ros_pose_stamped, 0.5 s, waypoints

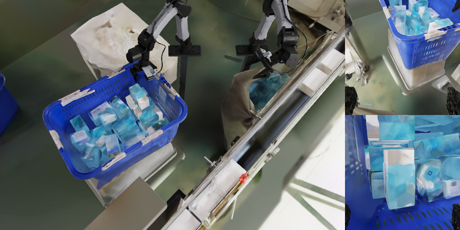R 274 -467 17, 32 -9 -94, 51 -82 25, 94. L 357 93 196, 26 -84 -47, -96 -26 -5, 85. Camera 1169 -313 1303, -46 1 -89, 1 100 0
right_pose: {position: {x: 0.2741, y: -0.4670, z: 0.0165}, orientation: {x: 0.943, y: 0.286, z: 0.140, w: 0.092}}
right_gripper: {position: 0.0940}
left_pose: {position: {x: 0.3565, y: 0.0931, z: 0.1958}, orientation: {x: 0.674, y: -0.531, z: 0.421, w: 0.294}}
left_gripper: {position: 0.0849}

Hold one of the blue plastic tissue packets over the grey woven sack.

right_pose: {position: {x: 0.2752, y: -0.4909, z: -0.0257}, orientation: {x: 0.942, y: 0.303, z: 0.124, w: 0.076}}
left_pose: {position: {x: 0.3609, y: 0.0570, z: 0.2036}, orientation: {x: 0.564, y: -0.598, z: 0.445, w: 0.354}}
left_gripper: {position: 0.0838}
